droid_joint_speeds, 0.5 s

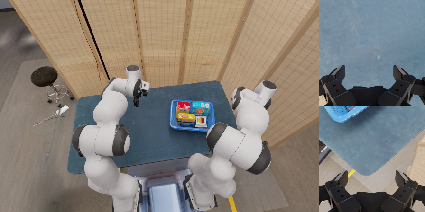R joints -47 -8 4 -133 1 125 -137, 356 -584 274, 0 0 -100, 75 -67 0, 85. L joints -18 5 5 -117 2 121 42, 552 127 274, 0 3 -100, -98 19 1, 85. Camera -151 6 1261, 55 -2 -84, -8 -100 -2

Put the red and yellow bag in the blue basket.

[0.00, 0.00, 0.00, 0.00, 0.00, 0.00, 0.00, 0.01, 0.02, -0.01, 0.02, -0.01, 0.01, -0.01, 0.04, 0.00]
